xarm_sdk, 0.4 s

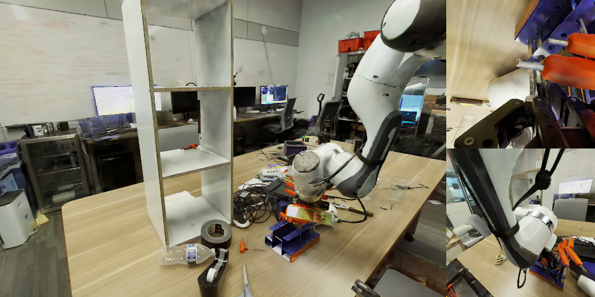R 485 -283 138, 22 -54 -81, 89 46 -7, 8. Camera 75 429 627, 78 -55 -29, -58 -81 -1
arm.set_servo_cartesian([485.5, -282.5, 137.7, -175.3, 35.7, 119.9])
arm.set_gripper_position(85)

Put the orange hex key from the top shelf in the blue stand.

arm.set_servo_cartesian([484.6, -284.2, 134.1, -175.0, 35.5, 119.9])
arm.set_gripper_position(23)
